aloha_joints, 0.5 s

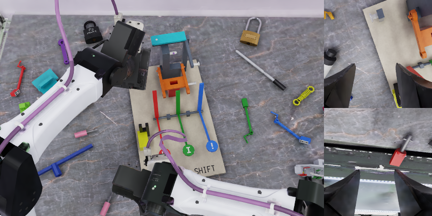R joints 70 105 76 -60 0 62, 78 8 77, 0 1 -100, 15 -99 -1, 52. L joints -29 111 94 -39 -14 -15, 429 105 147, 59 -5 -81, -15 -99 -4, 61. Camera 5 6 868, 42 1 -91, 0 -100 -1
[-0.508, 1.932, 1.635, -0.683, -0.246, -0.268, 0.69, 1.222, 1.840, 1.327, -1.048, 0.007, 1.085, 0.59]

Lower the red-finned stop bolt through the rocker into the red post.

[-0.508, 1.932, 1.635, -0.683, -0.246, -0.268, 0.68, 1.144, 1.738, 1.190, -1.040, -0.024, 1.205, 0.38]
